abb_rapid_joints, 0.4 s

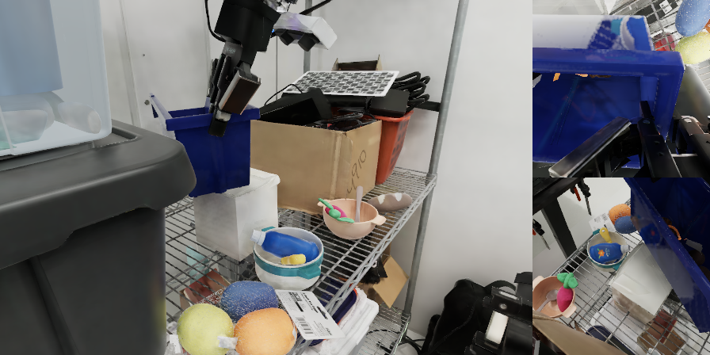R joints -29 30 35 -101 -2 141 -66, 714 67 287, 23 27 -94, -91 40 -10, 17. Camera 350 344 380, 65 -67 -36, -73 -69 -1
MoveAbsJ [-29.1,30.5,35.0,-101.4,-2.3,141.3,-66.2], vmax, fine, tool0;
g_MoveTo 17.3;

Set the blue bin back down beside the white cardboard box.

MoveAbsJ [-34.1,36.6,41.3,-93.6,-1.6,129.3,-90.6], vmax, fine, tool0;
g_MoveTo 0.0;
